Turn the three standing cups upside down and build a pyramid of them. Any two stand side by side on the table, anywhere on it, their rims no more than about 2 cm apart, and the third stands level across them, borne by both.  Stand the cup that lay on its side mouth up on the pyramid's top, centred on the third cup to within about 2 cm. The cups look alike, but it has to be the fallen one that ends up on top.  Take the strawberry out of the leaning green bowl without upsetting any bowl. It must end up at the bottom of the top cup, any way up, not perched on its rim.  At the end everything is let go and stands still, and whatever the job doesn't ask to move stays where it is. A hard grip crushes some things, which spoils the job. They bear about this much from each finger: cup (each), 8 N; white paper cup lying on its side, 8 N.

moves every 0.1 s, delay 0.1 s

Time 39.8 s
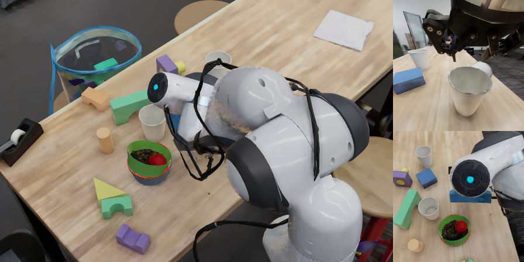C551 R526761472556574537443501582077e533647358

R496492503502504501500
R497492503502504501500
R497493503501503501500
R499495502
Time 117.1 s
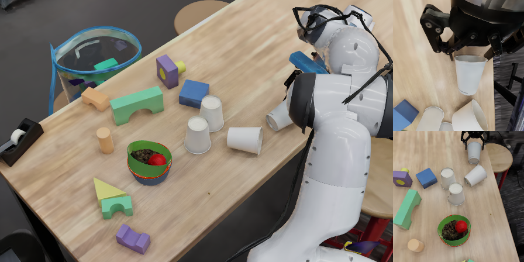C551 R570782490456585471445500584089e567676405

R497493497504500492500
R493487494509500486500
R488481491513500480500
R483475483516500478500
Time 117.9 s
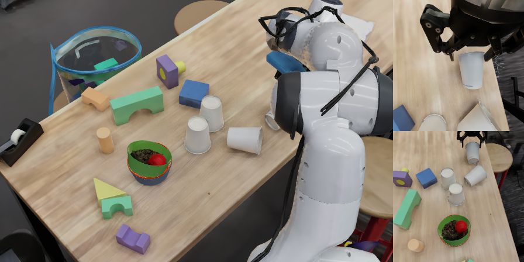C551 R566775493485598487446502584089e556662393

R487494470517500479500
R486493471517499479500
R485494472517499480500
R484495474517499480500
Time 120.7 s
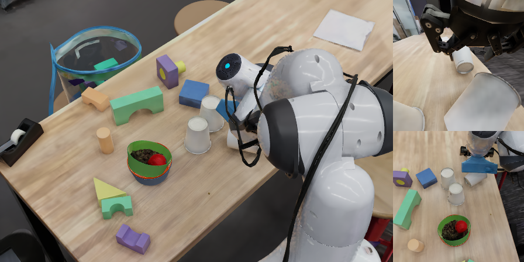C551 R556772480545585528447500585089e547648369

R500502502
R500502502
R500502502
R500501502
R500501503
R500500503
R500499503
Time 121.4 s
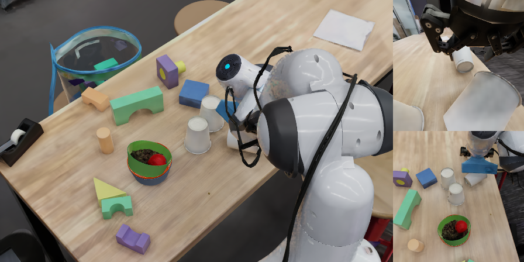C551 R556773480545585528447500585089e547648369

R500499503
R500499503
hold
hold
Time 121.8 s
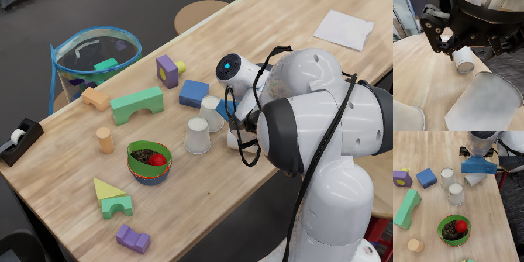C551 R556772480545585528447500585089e547648369

hold
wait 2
R500500500500498500500
R499501501500495500500
R498507502500492501500
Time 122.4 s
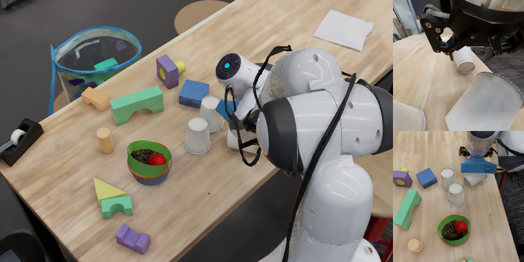C551 R556772481545585529446500584089e547648370

R497513502500491501500
R499517500500493501500
R500518497500496501500
R501513495500498501469
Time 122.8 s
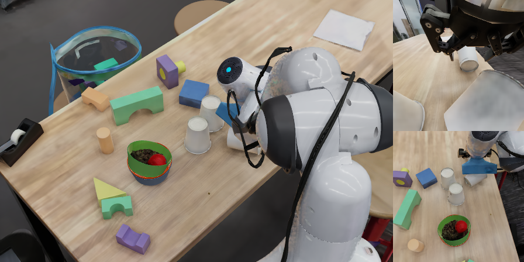C551 R555775483543585532439500579089e547649372

R500508495500500501469
R500504495501501501473
R500501496501501501483
R500501496501501501493
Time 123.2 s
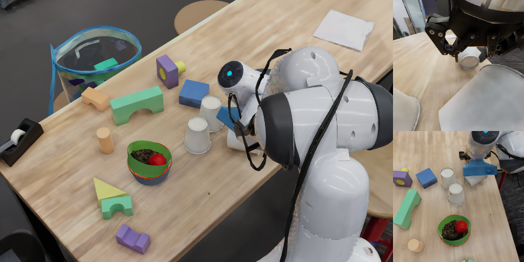C551 R555777483542585532438502578062e547650373

R500501496
R500501496
R500501496
R500500496
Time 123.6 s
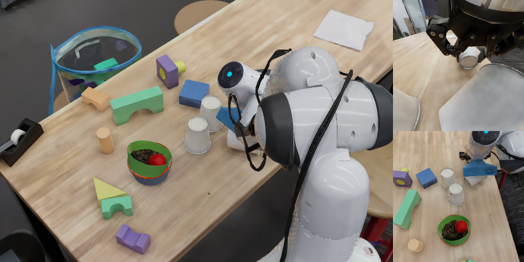C551 R555778482542585532438501578058e547650373

R500499497
R500498498
R500497499
R504496502
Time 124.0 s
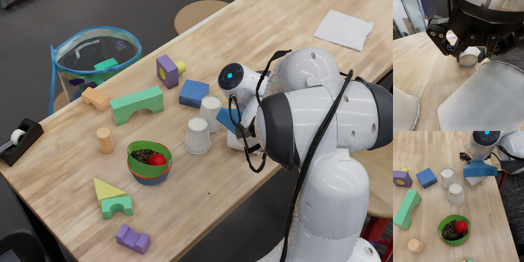C551 R555778482542585532438500579058e547650373

R508496505
R511496508
R512497510
R509502509
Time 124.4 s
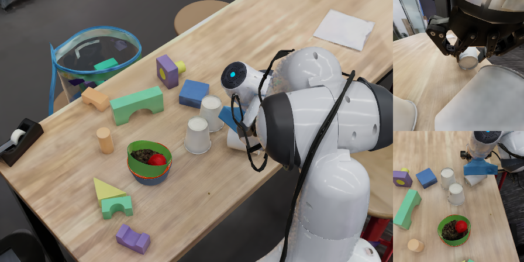C551 R557778482542585532440499580058e547650373

R505506508
R501511507
R499515506
R499515506
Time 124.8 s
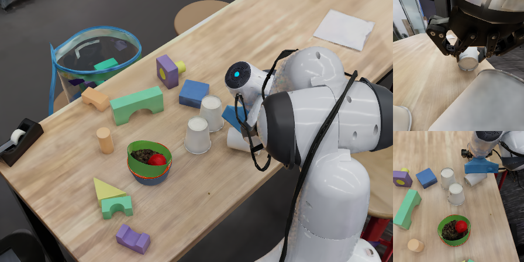C551 R559778483542585533439499579059e548650373

R499514506
R499514505
R499513505
R498500505
R497486504
R492482503496500504500
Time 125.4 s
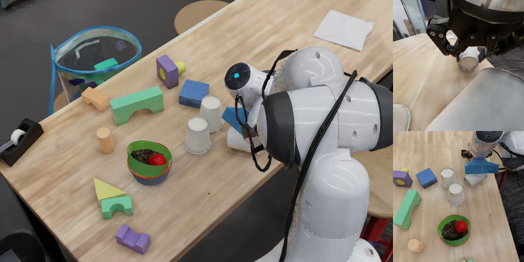C551 R559778483542584533439499579059e548650373

R487477502494500508500
R480471500489500513500
R475468498486499516500
R472465496484499518500
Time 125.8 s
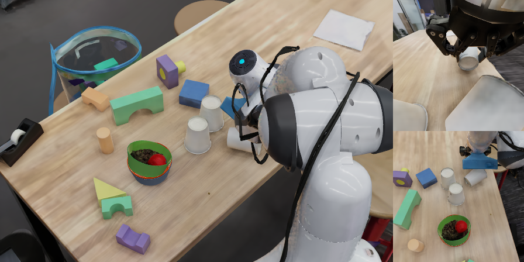C551 R555774484533590528440497580059e548649371

R470465495483499519500
R467465494482498520500
R465466493481498522500
R463467493481497523500
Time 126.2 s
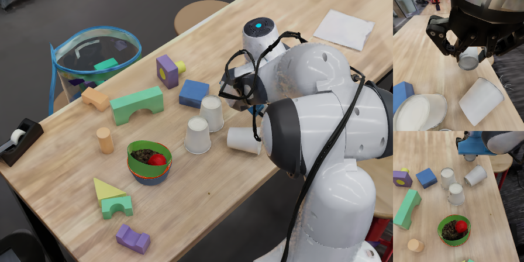C551 R548765483515598514443497582059e548648368

R462467494481497523500
R461467495482497524500
R459468497482497524500
R458470499482497525500
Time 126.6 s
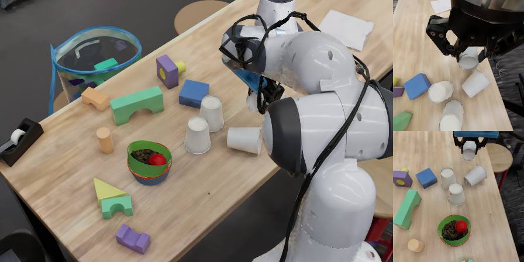C551 R540755480493600499445497583059e549648369

R457470500481497526500
R456470501481497526500
R456469502482496526500
R456469502483496527500
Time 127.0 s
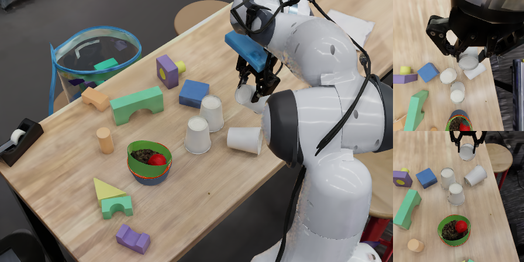C551 R531747478471594483447499585059e550650374

R456470502483496527500
R457475502483496527500
R457480502483496527500
R457487501483497528500
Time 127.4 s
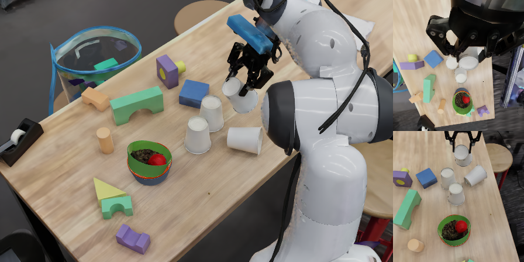C551 R522740477450581469448500586059e551654383

R459491501484497527500
R468492502489496522500
R471493502491496520500
R473491501492496518500
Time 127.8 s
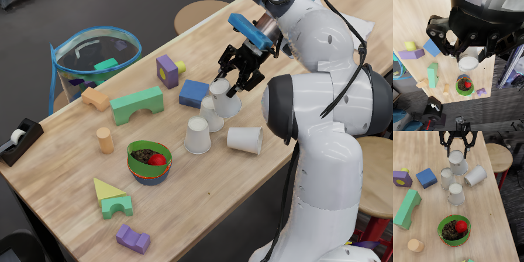C551 R514741477435564460450502586059e553660392

R473489500493497517500
R476489500494497516500
R480488501495497514500
R482488501496496513500
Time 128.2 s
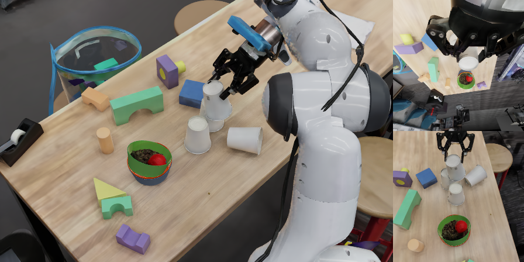C551 R509742477428554456450503586059e554664396

R482489501496497513500
R481490500496497513500
R481491500496497513500
R484491501497497511500
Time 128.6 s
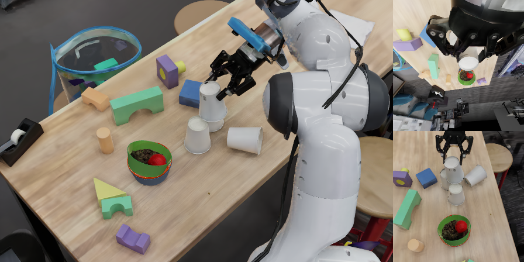C551 R507742477425547454450504586059e554666398

R486490502499497510500
R488490502500497508500
R489490502500497507500
R489489501500497507500
